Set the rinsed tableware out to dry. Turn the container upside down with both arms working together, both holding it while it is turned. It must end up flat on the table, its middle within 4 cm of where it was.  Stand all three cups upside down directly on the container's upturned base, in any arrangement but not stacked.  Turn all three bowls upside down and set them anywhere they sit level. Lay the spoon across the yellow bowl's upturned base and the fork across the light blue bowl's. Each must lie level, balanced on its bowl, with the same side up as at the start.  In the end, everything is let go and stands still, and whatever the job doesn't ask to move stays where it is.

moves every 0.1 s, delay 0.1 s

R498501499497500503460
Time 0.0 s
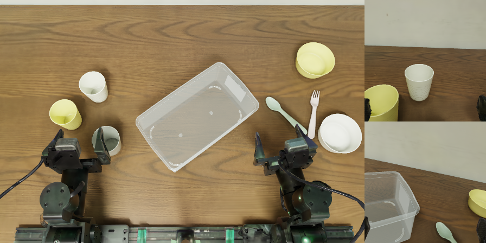C571 R559678306484507598597485517093 L440677307497509600600494503093

R495502498495499506460
R492500497492499511460
R490495497491499515479
R489489496490500519489
R489487496490501521500
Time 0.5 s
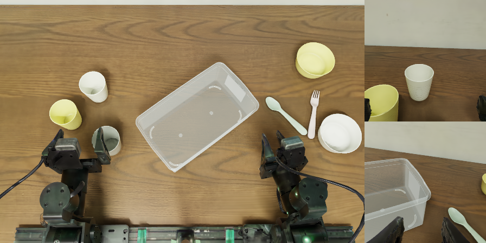C571 R556684305480519596598496521033 L440677307497509600600494503093

R488487496489501523500
R488488497488501523500
R487488497488501524500
R484489496488499524500
R482489495488498525500
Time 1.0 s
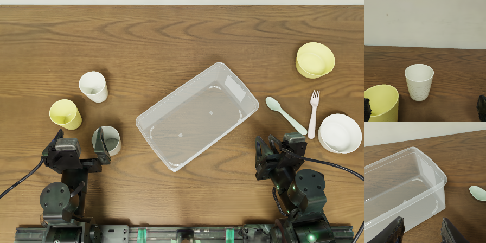C571 R551686303474534591595527517033 L440677307497509600600494503093

R480489495487497525500
R479488495487497525500
R479488495487497525500
R479488494487497525500
R479489494487497525500
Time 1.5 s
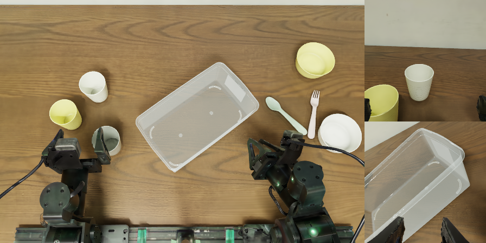C571 R546688301464542583584553510033 L440677307497509600600494503093

R479489495486497524500
R480489495486497524500
R480487496486497524500
R481486496487497525500
R480485497487497525500
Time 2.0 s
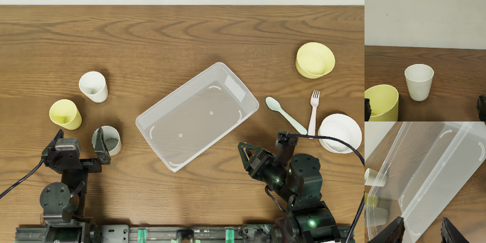C571 R539690298450548572566575497033 L440677307497509600600494503093

R480485497488497525500
R480489497487497524500
R481492498486497524500
R482499498484497523500
R483505497483497522500
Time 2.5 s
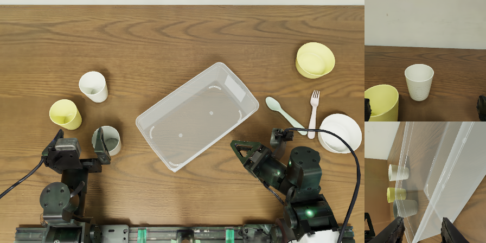C571 R532688298435542563543589485033 L440677307497509600600494503093

R488507495486497516500
R490507496490498511500
R491504499494498507500
R492505500496499506500
R491506499496499505500
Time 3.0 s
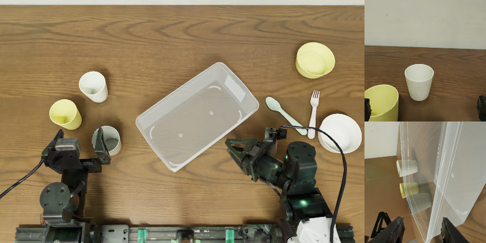C571 R529690299428539558528592473033 L440677307497509600600494503093

R490507498497498504500
R491507499497498503500
R494506499497499502500
R496503498
R497501498
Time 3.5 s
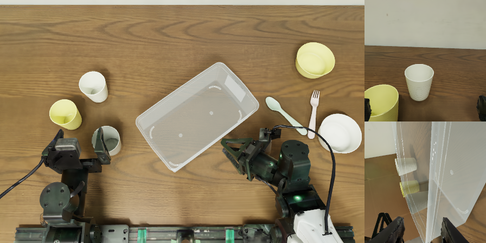C571 R526693299426539555525592469033 L440677307497509600600494503093

R497499499
R497499499
R498499500
hold
hold
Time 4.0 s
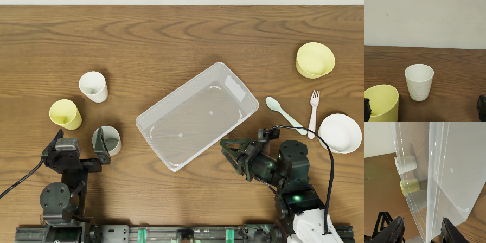C571 R526693299425538554525592469033 L440677307497509600600494503093

hold
hold
R496503502 L502501502497502498493
R492506505 L505502503494504496493
R491510507 L509502506491508493486
R492514507497502500500 L513494507490510491486
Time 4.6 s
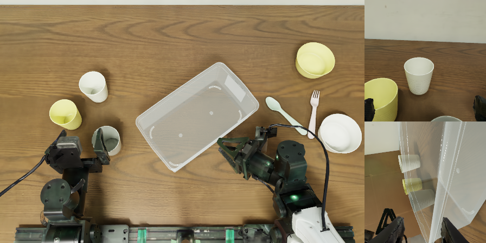C571 R523693300424536554525593473033 L440680307498515599600493503084

R493514507497502499500 L517491509489513488486
R492511508498502499500 L520490510488515486486
R494508508498502499494 L522493510487516485486
R496505508498502499494 L524494510487517485486
R498501508499502500490 L524493510487517485486
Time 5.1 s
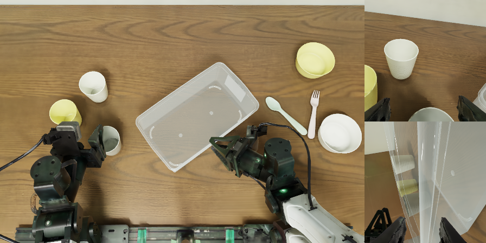C571 R520698301424538553525592470029 L445682311514535592598479493057

R497497509501502500493 L523493510487517485486
R498495509501501500486 L523492510487517485486
R498494508501501500488 L522491510487517485489
R499493508502501500489 L522490511488517485494
R499494508502501500491 L521489512489517486500
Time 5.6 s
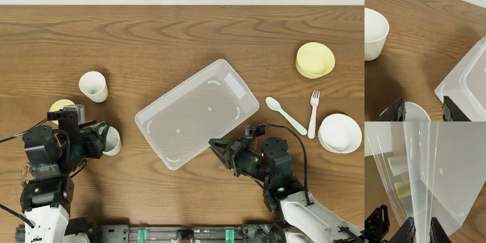C571 R519699302425539553525591468014 L452685314538553576589458485033

R500490508502499500492 L521490511489517486500
R500487508502496501493 L520490511489517487500
R502480509504492501494 L519489512490516487500
R502476508505488501495 L518488514491516486500
R502477508506483502495 L518490513491516486500
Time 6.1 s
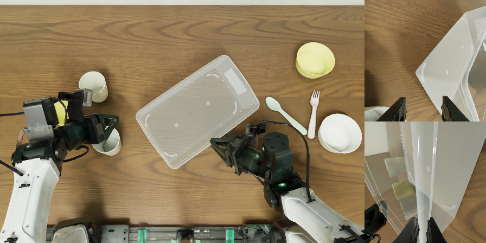C571 R520700303425543550527589464009 L458688317559561552577438486032

R501478507508479503492 L519490513491517486500
R501480508509473504492 L519490514492517486500
R500480508510470505492 L519490515493516485500
R500481508511468506492 L520491515493516485500
R500482508512467508492 L521492514492516485500
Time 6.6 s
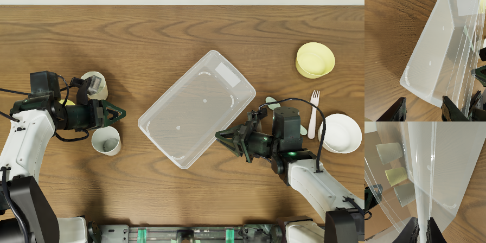C571 R524698307416546529536587465009 L463689320576559526563423492032

R500483511514467509492 L521493514493516484500
R500486514515468510492 L521495513494516484500
R500490517517471511492 L520498512495515484500
R500494520518473511492 L519500512496514485500
R500495518518482510492 L514499511501509489500
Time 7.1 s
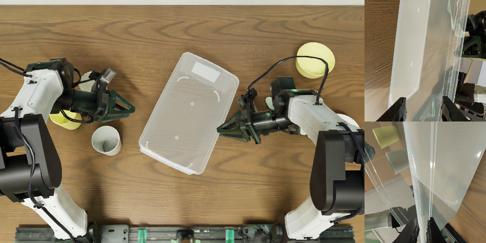C571 R525696309410543491543587476009 L470690321588547497547412504032

R500497517518488509492 L513500510506506492500
R501494514515492507492 L512498508505503494500
R500492515512494507492 L513500507503502494500
R500493514510495506492 L512502506501502494500
R500494513508496506492 L512502506501501495500
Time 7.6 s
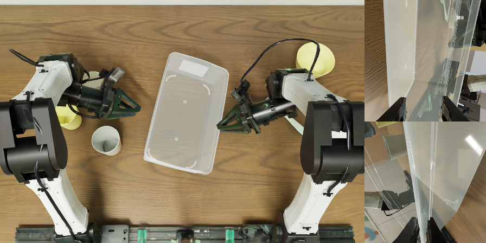C571 R525698311411540479543590491009 L473692323590542490542409501032

R500494513506496506492 L511502506501501495500
R500494512506497506492 L510501506501501495500
R499494511506499505492 L508501506501500496500
R499492509506500505492 L506499506502500496500
R498491508505501505492 L506497506502500496500
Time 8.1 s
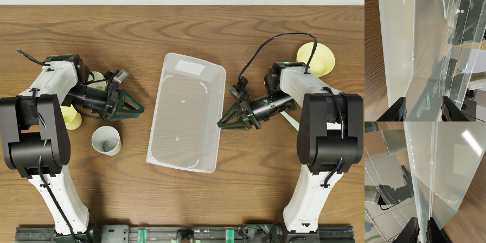C571 R526699313412540474542591496009 L475693322591540488541409502032

R498491508504502505492 L506497506502500496500
R498491508503502505492 L505498506502500497500
R498492508503502505492 L504498505502500497500
R498493507502502505492 L503498503
R499496504501502504492 L502499502
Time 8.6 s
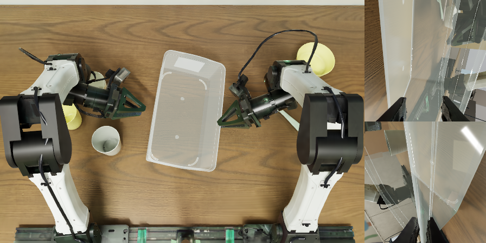C571 R526697314411539475541591499009 L477693324592538488538408501032

R499498502
hold
hold
hold
hold
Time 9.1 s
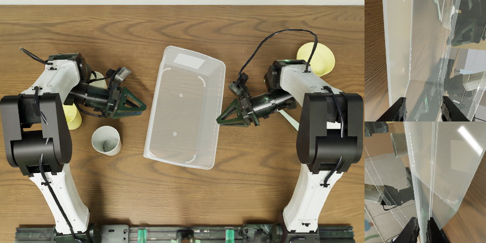C571 R525696315410537477538593500009 L477693324592537489537407501032

hold
R501502499498499495492
R501502499497498491492
R502503498495497485492
R503503498495496481492
R501502497495495478492
R501501497496494478492
R502499497497495479492
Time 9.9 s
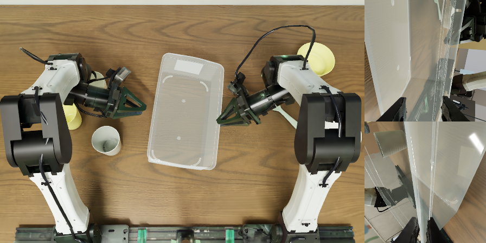C571 R525698315417547471551586494009 L477693324592537489537407501032

R503497497498496482492
R505498496499497485492
R506498496499498488492
R506498495499499490492
R506499495499499491492
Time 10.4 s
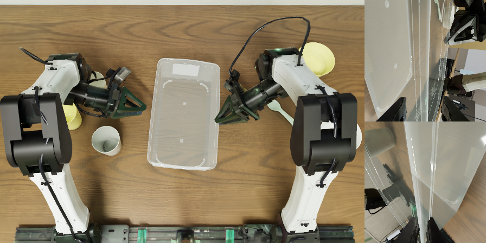C571 R525698315423555467560580495009 L477693324592537489537407501032

R505499495499499491492
R505499495499499491492
R505499496500499493492
R503499497500500495492
R502499498
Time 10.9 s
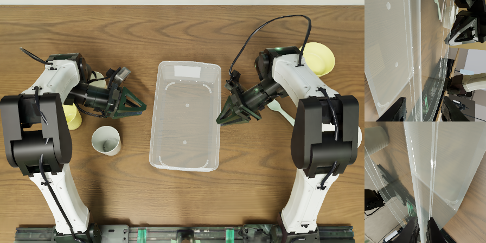C571 R526698315427560466565576495009 L477693324592537489537407501032

hold
hold
hold
hold
hold
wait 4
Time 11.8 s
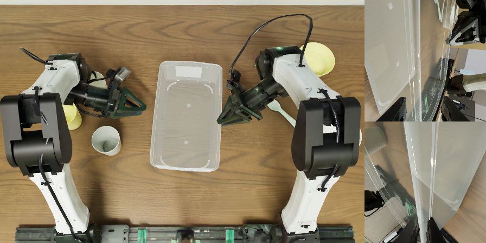C571 R526697314428561466566575495009 L477693324592537489537407501032

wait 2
R499501500500499500520 L502502501
R500501500500499500520 L505504501501499500500
R499501501502502507515 L508505501
R499500502504505514500 L510505497497498500500
R499498504506507520500 L510504494495497499500
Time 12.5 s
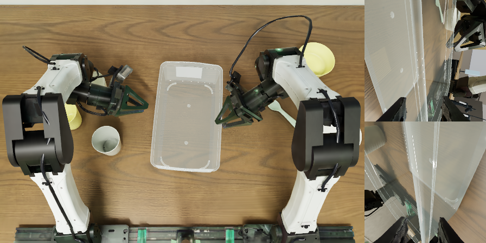C571 R526699313428560466565575494027 L478695326592539490538408495032

R500493508508508524500 L510502494495497499500
R500491510510509526500 L510499494496497498500
R499491511511509527500 L511496495497497498500
R498492511511510527500 L511495495497496497500
R499495512511510527500 L510492495497496497500
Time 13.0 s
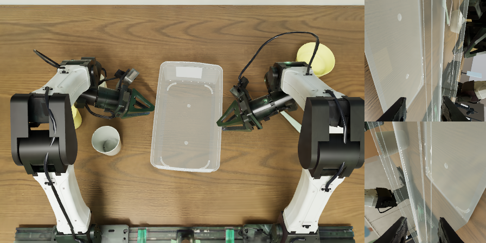C571 R526698313413542476545589494027 L482700326591540491540408496032

R497499511508508521500 L509490494497497497495
R496502510505506514500 L509491493497498498495
R495501509503504509495 L508492493497498498490
R495501508502504507495 L507493492497499499492
R495502507501503506490 L504492492497499499490
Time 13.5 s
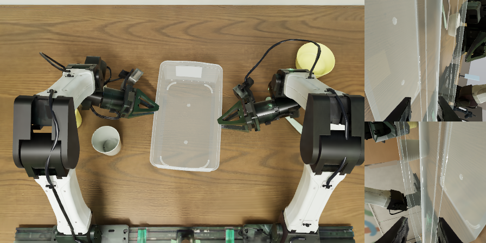C571 R526697314406529484529596499025 L485700327592539493538408498023

R496502506500503505490 L502493492498499499490
R496501506500502505490 L502493492498499499495
R496501505499502505493 L503494491498499498490
R496501505500502505494 L504494491498500497495
R496501505500502505495 L504494492498500497495
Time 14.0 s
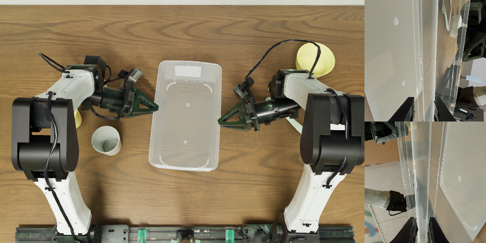C571 R526697314405528485529596499011 L485699327591541494541409498019

R496501505500502505495 L504494494498500496495
R496501505500502504495 L505494495498500496505
R496501505500502504495 L505494496499501496500
R496501505499502504495 L505495496499501497500
R496501505499502504505 L505495497499501497500
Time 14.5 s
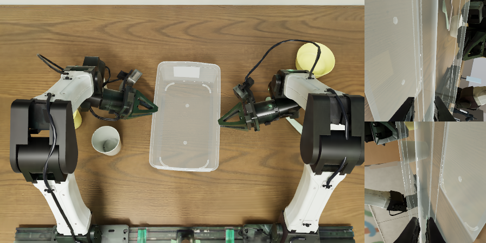C571 R526697314405528485529596499008 L485699326591541494541409499019

R496501505499502504500 L505494497499501497500
R496498504499502504500 L505491496499501497500
R496494504499501504500 L504488495498502497500
R496491503499500503500 L503484492497503497500
R496487504500499503500 L503480494499505497500
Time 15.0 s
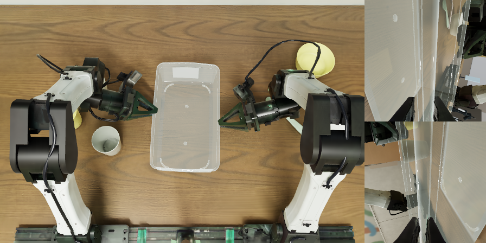C571 R526697314405528484529596499008 L484699324591541492541409502018

R496487506501498503500 L503480497501505496500
R495489508503497502500 L503483500503506496500
R495492508505497502500 L502486503505505495505
R495495507505497502500 L502490504505506495500
R495497506504496501500 L501493502504506495500
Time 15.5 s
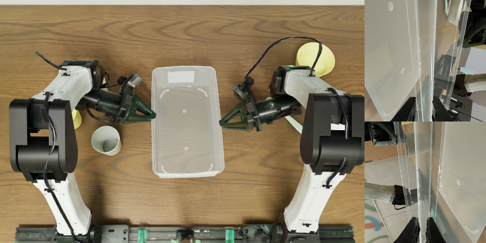C571 R526693312406528480529596496008 L484695319590540483542410507016

R495499507504496501500 L501495504505505495500
R494500507503497502500 L501496507506503496500
R494501507502499502500 L501496510506502496500
R494501507502500503500 L501496510506501497500
R494501507 L502496511506500497505
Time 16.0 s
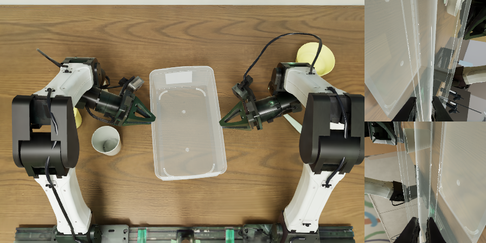C571 R526693312407529477530595499008 L484694317590539478541409507015

R494501507 L502496511506500497500
R495500506 L502496510505500497500
R495500504 L502496508504500496500
R495500502 L502496505503500497500
R495500502 L502496504503499497500
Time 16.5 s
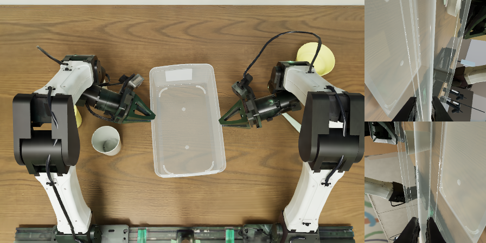C571 R526693313407529478529596501008 L483694318589539478541409504015

R496499501 L502495503502499497500
R496499501 L503495503502499497500
R496499501 L503495503502499497500
R496499501 L503495503502499497500
R496499501 L503495503501499497500
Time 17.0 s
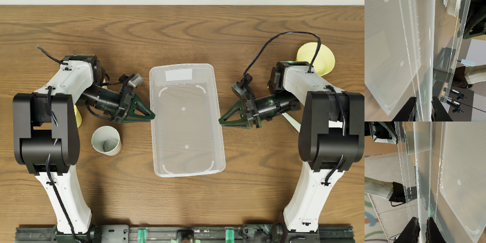C571 R526693313407529478529596502008 L483694319590539478540409503015

R496499501 L503495503501499497500
R496499501 L503495503501499497500
R496499501 L503496503501499497500
R496499501 L503496503501499497500
R495497500503500501500 L502492501502499497500
R495494498507499502500 L501489499503499497500
R495488495510499502500 L501482497507500497500
R496483492513500503500 L502476494511500497500
R497476490517500503500 L503468492515500497500
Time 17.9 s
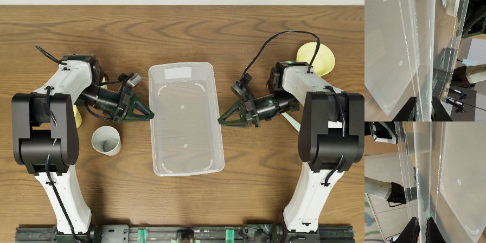C571 R525693314407529479528596506008 L483694319590539480540408499015

R497472489520500504500 L504463490518500497500
R498471488522500504500 L504462489521501497500
R498471487523500504500 L505462487522501497500
R498473487525500504500 L505464487524502496500
R498475487525501505500 L505466486524503496500
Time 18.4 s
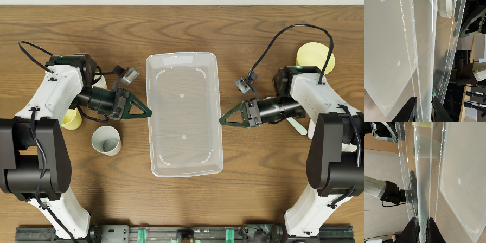C571 R525684311406531488526591532008 L482682317590543489539412474015

R498478487525501505500 L506470487524505495500
R499480488525501504500 L506473487523505495500
R499482490525501504500 L506476489524506495500
R498483491525500504500 L506477489524506495500
R498485492524500504500 L506481490523506495500
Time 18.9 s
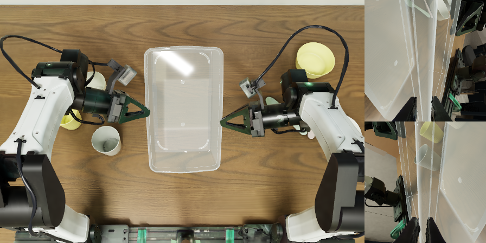C571 R524678309405531500524575562008 L482673315589545498536426443015

R498487493524500504500 L506483491523507495500
R498490495524500503500 L506487492523507495500
R499491496523500503500 L506489493523507495500
R499494496522499503500 L506492493522507495500
R499496497522499502500 L506495494522508496500
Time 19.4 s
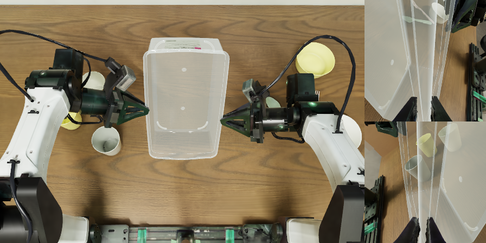C571 R524677311405529511525549584008 L482669315590544506530450418014

R499499499523499502500 L506499495523508496500
R499500500524498501500 L505502496523508497500
R499501502524498500500 L506504496523507497500
R500501504525497500500 L505506497523506498505
R500501505526496499500 L505508497521505500500
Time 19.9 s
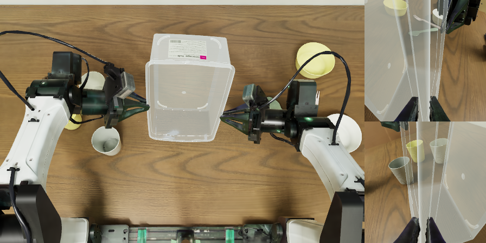C571 R525680315405525520525519595008 L482670318592538513521482404012

R499502506526496499500 L505510497520505501505
R499505507526495499500 L505513499520504502500
R499506507524495499500 L505515499520503502505
R500506508525495499500 L505516500519503503500
R500505509526495499500 L505516501518502503505
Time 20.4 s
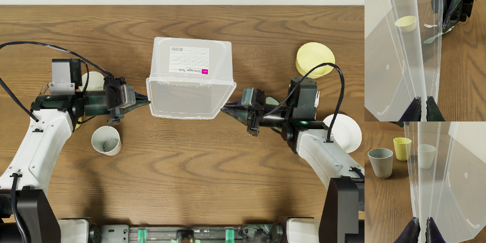C571 R526682322406521527523484596008 L483671322593531521515519403008

R500504509525495498500 L505516503518502503500
R501504509524495498500 L505517504518501503500
R501503510525495498500 L505517505518501503500
R501503511525495498500 L505519506517501503500
R501502512525496498500 L505520508516500503500
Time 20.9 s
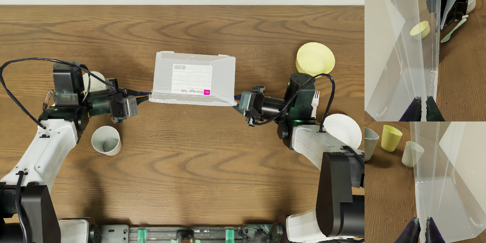C571 R526685330406516530518448583007 L484674327593523528511556418007

R501500514525496498500 L504521509516500503500
R501498514525496498500 L504520510516499503500
R501497515525495497500 L504520511516498503500
R501495515525495497500 L503520512516498503500
R501494515526495498500 L503520512516498502500
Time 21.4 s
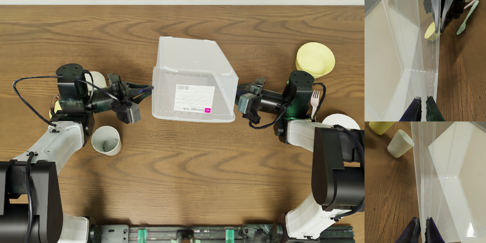C571 R527686338406510533514424564007 L484676332594515531508579439007

R501493514526496498500 L503520513516497502500
R501493512525496498500 L503521512515497502500
R501492511524496497500 L502519513515496502500
R500492510522495497500 L501518513513495502500
R499493506518496498500 L501516511508494501500
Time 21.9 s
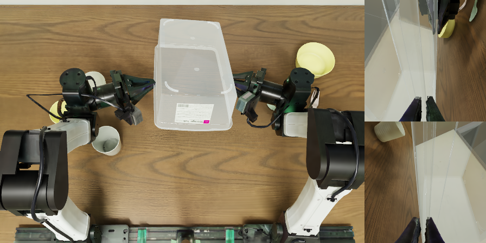C571 R528685345406503534509407534007 L485678337595505531505595469007

R499493504516496498500 L501513511507494501500
R499492504515496498500 L501511513508493501500
R499491505516496498500 L500510515509493500500
R499491505517497498500 L500508516511493500500
R499492505517497498500 L500507518511493500500
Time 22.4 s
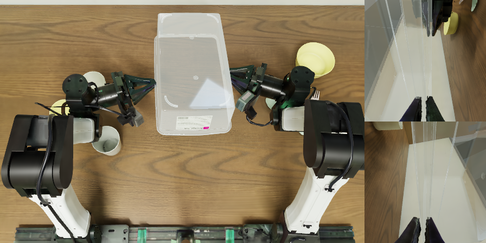C571 R528684349405499533505401513007 L485680339595501530503599489007

R499493502512498498500 L500505516506492499500
R499494500506498499500 L500504514501492499500
R498495498503498499500 L500502513498491498500
R498495498502498500500 L500501513498491498500
R498495498502498500500 L500501513497491498500
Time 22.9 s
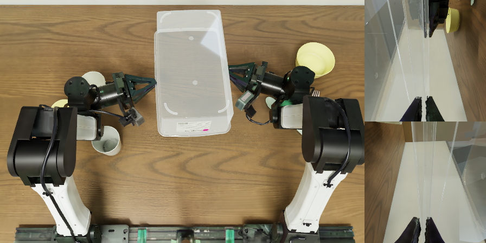C571 R529683350405497532503400502007 L485682340596499529502600499007

R498495498 L500501513497491498500
R498495498 L499501513497491498500
R498496498 L499501512497492498500
R497496498 L498501512497492498500
R497496498 L498501512497492498500
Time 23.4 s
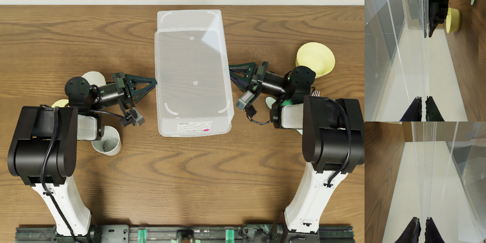C571 R529683350405497532503400501007 L486682340596499529502600500007

R497496498 L498501512497492498500
R497496498 L498501512497492498500
R497496498 L498501512497492498500
R497496498501498500490 L498501512497492498524
R497496498 L498501512497492498524
R497497497 L498499512497492498513
